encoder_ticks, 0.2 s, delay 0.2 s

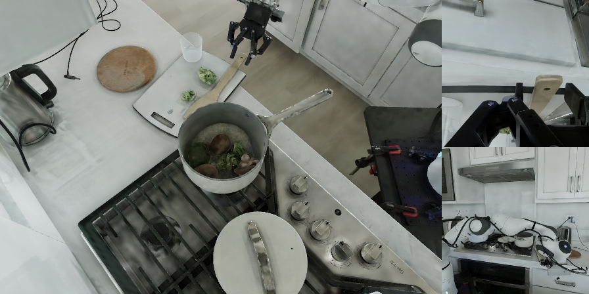R joints -24 48 -25 -71 61 96 -120, 660 -327 19, 36 59 -72, -85 52 0, 48. Camera 716 376 774, 0 -46 -89, -100 -1 0
1777,2592,1763,1245,2746,3138,678,48

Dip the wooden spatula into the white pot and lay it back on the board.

1730,2565,1748,1313,2724,3050,717,87
